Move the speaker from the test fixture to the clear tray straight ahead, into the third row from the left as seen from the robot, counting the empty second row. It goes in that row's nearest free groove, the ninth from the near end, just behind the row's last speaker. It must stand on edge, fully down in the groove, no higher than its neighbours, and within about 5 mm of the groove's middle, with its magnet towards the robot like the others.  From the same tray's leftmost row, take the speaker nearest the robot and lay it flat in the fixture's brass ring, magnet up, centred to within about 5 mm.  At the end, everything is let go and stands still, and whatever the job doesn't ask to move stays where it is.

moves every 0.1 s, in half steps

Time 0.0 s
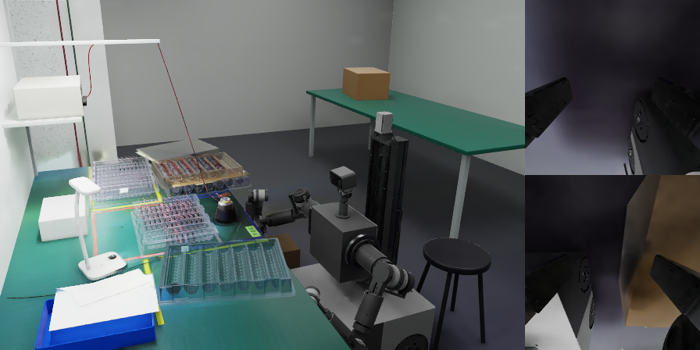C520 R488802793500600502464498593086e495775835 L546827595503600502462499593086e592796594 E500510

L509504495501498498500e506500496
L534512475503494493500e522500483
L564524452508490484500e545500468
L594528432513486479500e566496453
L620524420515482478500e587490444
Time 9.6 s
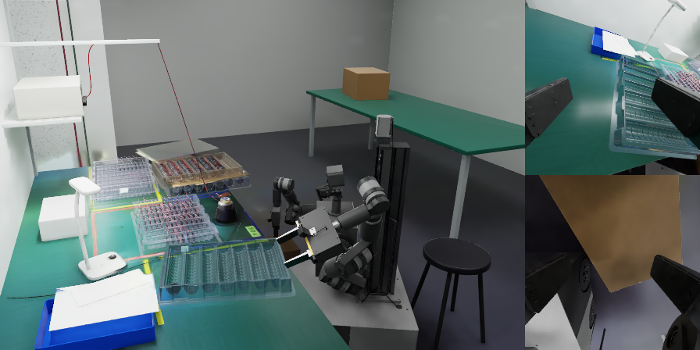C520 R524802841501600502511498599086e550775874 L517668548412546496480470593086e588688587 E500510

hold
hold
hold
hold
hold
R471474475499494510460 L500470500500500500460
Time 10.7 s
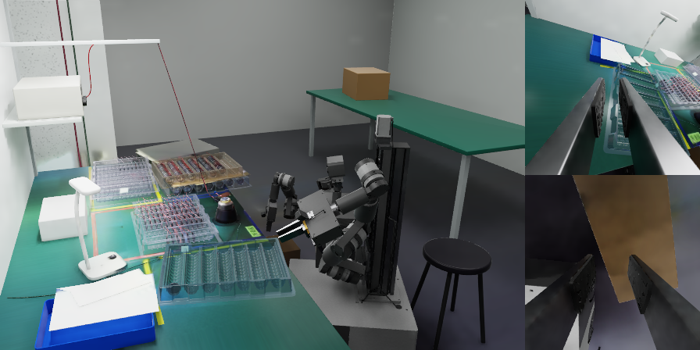C520 R510789828483599500499500600034e545762869 L516654548411546495479471593013e583671593 E500510

R470458461499488512500 L500456500500502498500
R470456461499488512500 L500454498
R468434441498484516500e476462458 L500440502498498502500
R482452460497488510500e488478463 L500454500500502500500
R485452457497488510500 L500454498
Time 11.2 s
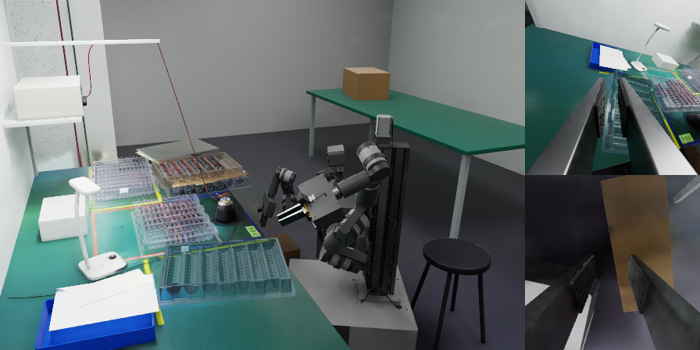C520 R503777816472596496487501599034e541753861 L516642548411546495480471593011e583658593 E500510

R485432437495482515500 L500440500500498502500e505438514
R491452457497486510500 L500456500500500498500e503444508
R496450458497486508500e494474464 L500454500e507446505
R494428438497482512500e482464448 L500438502500498502500
R495450456497488508500 L500454500502502500500
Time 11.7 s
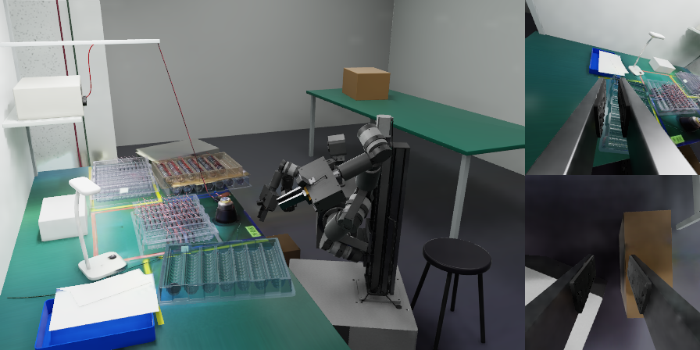C520 R500762802463592488472502596034e538743852 L516629548411546494479471593011e584645595 E500510

R496450458497486510500 L500454498
R494428440495482515500 L500440500498498502500
R496450458497488508500e500476460 L500456500500500498500
R495450456497486508500e501480454 L500454500
R498426438495482511500 L498440502498498502500
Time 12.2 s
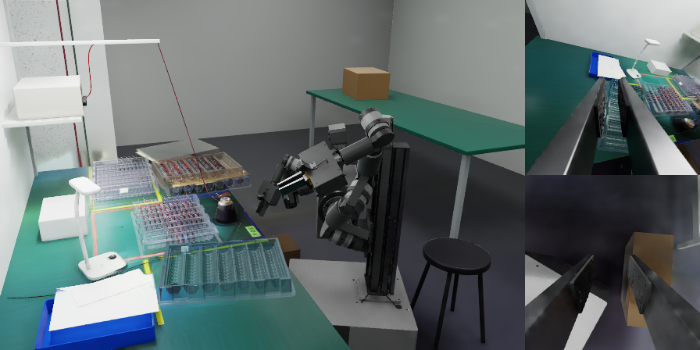C520 R499748790457588480459501591034e537735845 L516617548411546494479471593011e584633595 E500510

R498446462497490508500 L500456500500502498500
R498446462497488508500 L500454500
R498424446495484511500e493456450 L500438500500498502500
R498446464497490506500e505474455 L500454500500502500500
R500444464497490506500 L500454500
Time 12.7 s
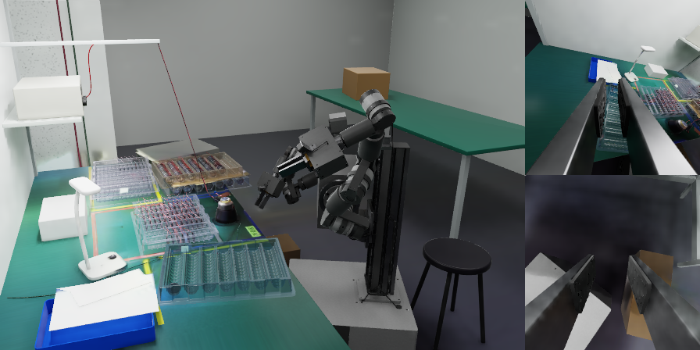C520 R499733779453584472449500586034e537725836 L516605548411546495479471593011e584620595 E500510

R503418451495486509500 L500440502500498502500
R503442468496490504500 L500456500502500498500
R503442470496490504500e503462468 L500454498
R504416457495488507500e491446453 L500438500498498502500
R503440468496492504500 L500456500500502500500
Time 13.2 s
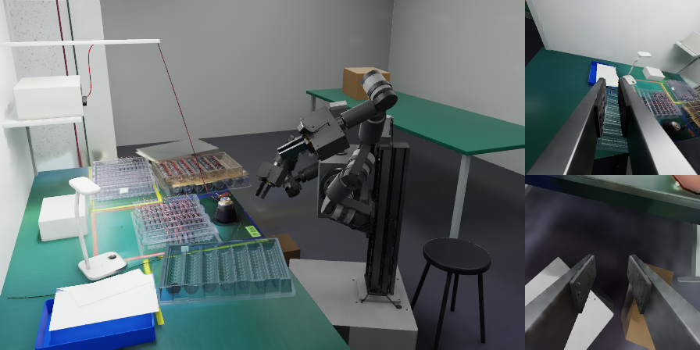C520 R499716769451579464441501580034e536712829 L516592549411546494479471593011e584608595 E500510

R503440470496492504500 L500454500
R506418457497488506500 L498440500498498502500
R503442470498492504500 L500456500500500498500
R503440468496492504500 L502454500
R503416455496488504500 L500438502500498502500
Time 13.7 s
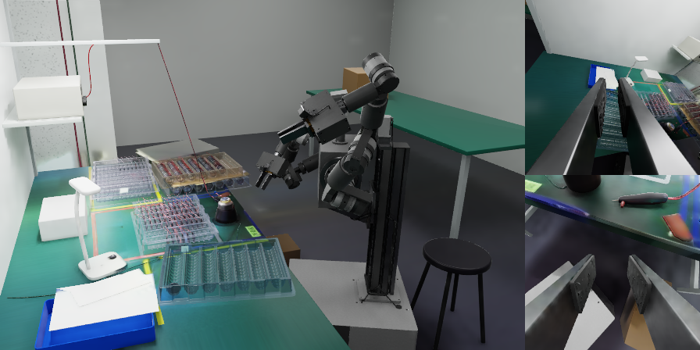C520 R500699760451577458434500575034e534699826 L516580549411546494479471593011e584596595 E500510

R503440470496492504500 L500454500500502498500
R503442470496494504500 L500454498
R505420455498492502500 L498440500500498502500
R505442467500494502500 L500456500502502500500
R505442467498494502500 L500454500
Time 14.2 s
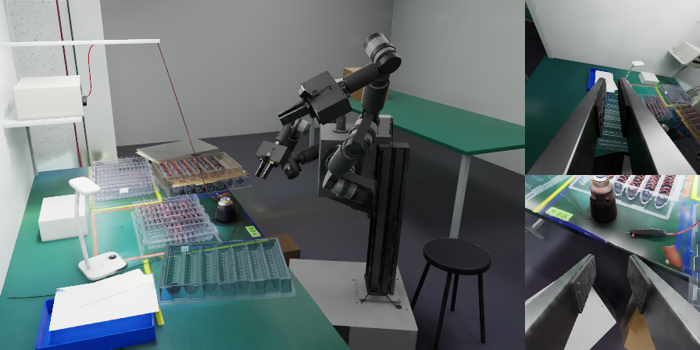C520 R501683750452574453429500571034e533683820 L516568549411546495479471593011e584584595 E500510

R503420453498492500500 L500438502498498502500
R503442468498494502500 L500456500500500498500
R505442467500494502500 L500454498
R505420451500494500500 L500440500498498502500
R502440466 L500454500500502498500
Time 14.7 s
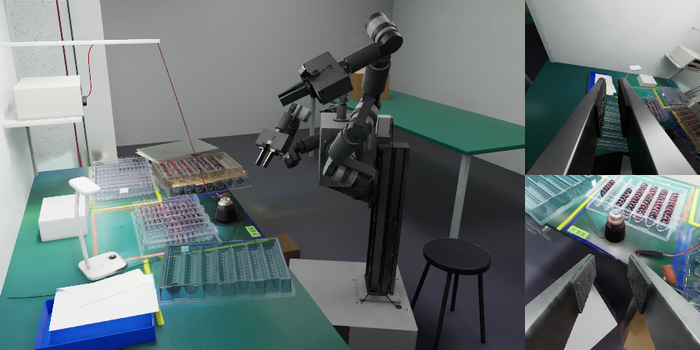C520 R502666740454573450426499567034e531666814 L516556549411546494479471593011e584571596 E500510

R505442467500494500500 L500454500
R505420453500494500500e486408479 L498440502500498502500
R505442467e493430495 L500456500500502500500
R503442468500494502500 L500454498
R501460476 L500466498
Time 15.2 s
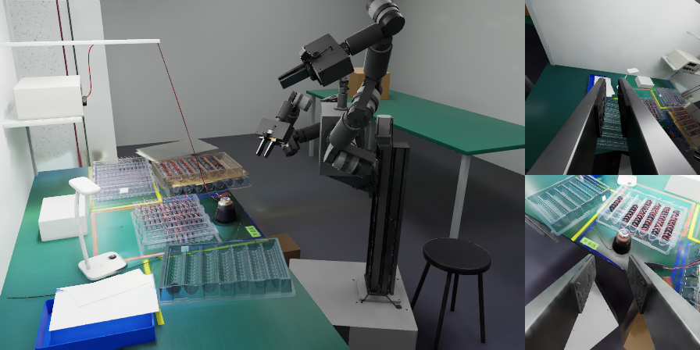C520 R503651731456573448423499563034e530650811 L516545549411546495480471594011e583560595 E500510

R503480490 L500484500
hold
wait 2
L494500503e496498500
L481500512498502496500e488496503
L459504526495508492500e478496504
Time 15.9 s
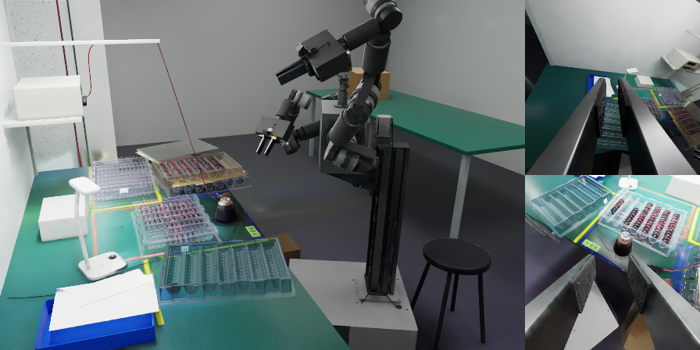C520 R503650730457573447422499563034e530648810 L513543550412548496481472594011e581558596 E500510

L438508541493512491500e466494506
L419514553491516487500e457494509
L402522566490518483500e443494512
L388534582490522481500e431498513
L379550595490526479500e427504512
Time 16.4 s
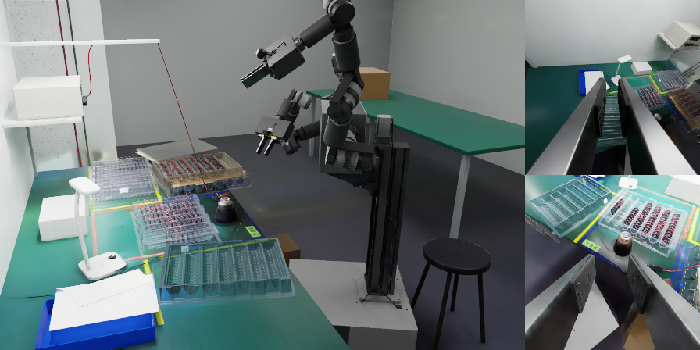C520 R503650730457573447422499563034e529648810 L489550568420560506495482598011e568558598 E500510

L374570608490530477500e423508512
L375588618491534473500e413514515
L381606629493536471500e400522520
L388630640495536470500e412536507
L405644645499538470500e418546503
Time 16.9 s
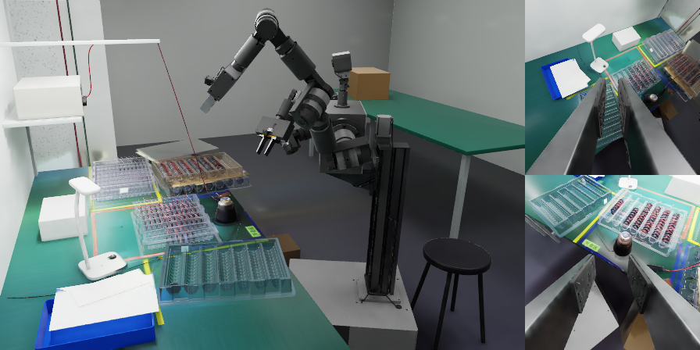C520 R503650730457573447422499563034e530648810 L457577602442578525523486596011e546564601 E500510

L423658647503540468500e405554514
L444668653505540467500e407564514
L470674652509540467500e416572509
L494672649513538466500e421580510
L516668645516536464500e427588510
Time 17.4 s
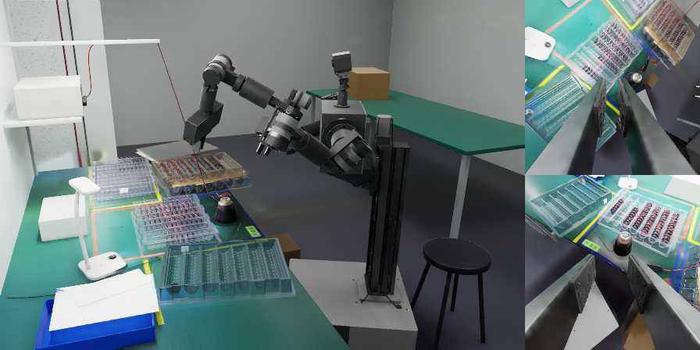C520 R503650730457573447422499563034e530648810 L448621642480587546549468581011e524582603 E500510

L537658637518534466500e435594509
L554644627520530466500e448598504
L567626615523528467500e458598503
L574610605525524469500e468598501
L579592594525520471500e478596498
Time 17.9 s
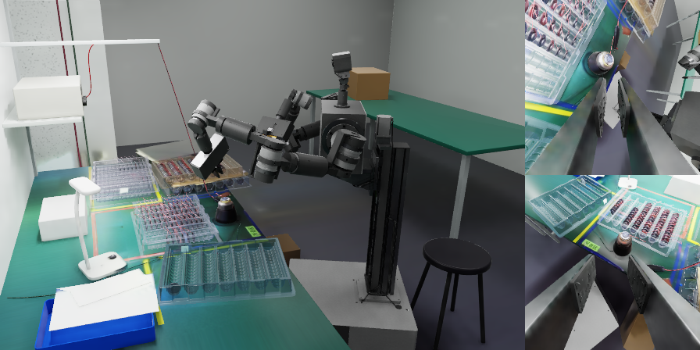C520 R503650730456573447423499563034e530648810 L464654674519575563554438557011e512608605 E500510

L579574582525518471500e486592500
L576558568523514473500e492586499
L569546557522510478500e500578496
L559534546520508482500e504568496
L550524537516506484500e506556497
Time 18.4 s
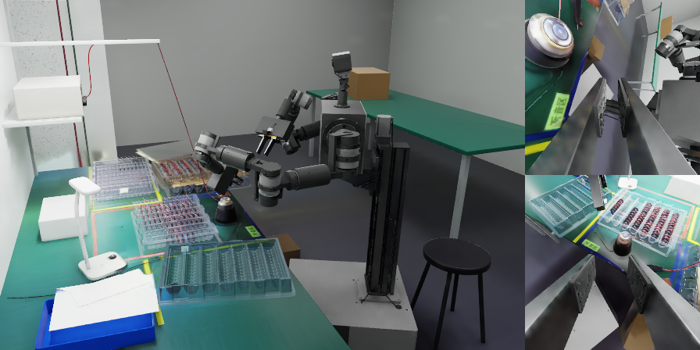C520 R503650730456573447423499563034e530648810 L481667690540555573545419537011e511628604 E500510

L539516528513504487500e506544499
L528510519509502489500e506532499
L517506510505500493500e504518498
L506502503e502506498
hold
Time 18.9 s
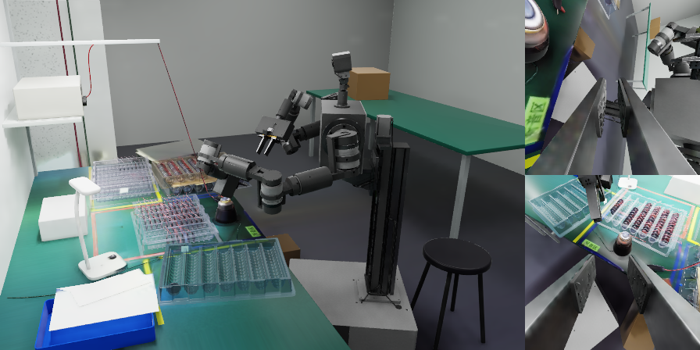C520 R503650730456573447423499563034e529648810 L487669693544548576540414532011e511634604 E500510

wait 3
B505503500
B509505500
B514508500
B516510500
B517510500
B517511500
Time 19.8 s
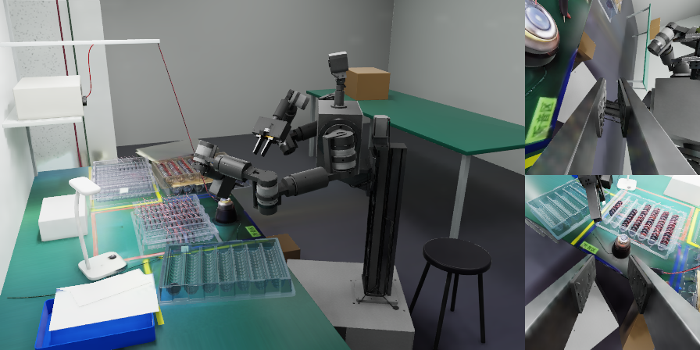C520 R499650729456573447423499563034e526648808 L482669692544548576540414532011e507634602 E500510

B517510500
B516511500
B516511500
B516511500
B516511500
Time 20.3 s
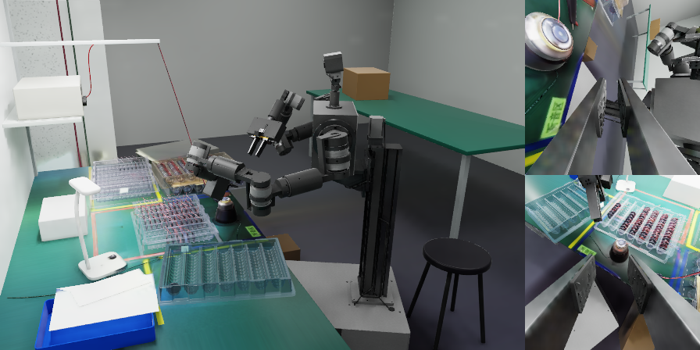C520 R493650726456573447423499563034e520648806 L477669689544548576540414532011e502634599 E500510

B516510500
B516510500
B516510500
B516510500
B517511500
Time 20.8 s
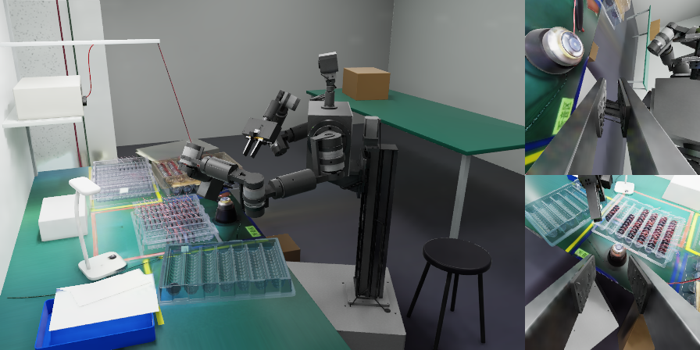C520 R488650723456573447423499563034e515648803 L472669687544548576540414532011e497634597 E500510

B517511500
B517511500
B516511500
B516511500
B516510500
